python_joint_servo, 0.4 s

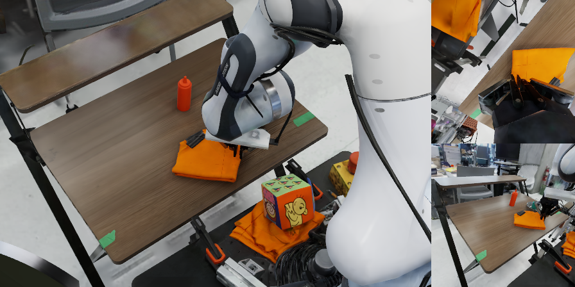R joints -8 32 0 -136 -4 168 40, 480 -56 30, -1 0 -100, 69 72 -1, 9. Camera -183 439 1089, 53 -34 -78, -55 -84 0
arm.servo_j([-0.136, 0.559, 0.008, -2.375, -0.062, 2.926, 0.694])
arm.gripper.move(0.009)

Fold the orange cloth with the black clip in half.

arm.servo_j([-0.159, 0.223, 0.040, -2.461, -0.025, 2.679, 0.662])
arm.gripper.move(0.000)
